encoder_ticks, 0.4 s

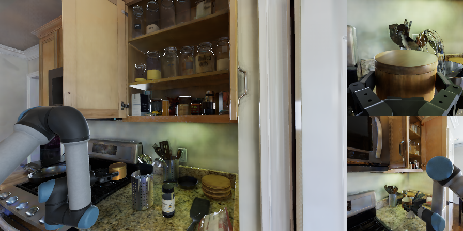R joints -167 -43 129 -265 -119 1, 540 136 205, 96 -28 -2, -28 -96 0, 83. Camera -29 -500 518, 91 42 0, 42 -91 -1
145,1563,3514,-962,692,2058,83

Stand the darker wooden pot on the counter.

200,1783,3511,-1178,609,2061,43
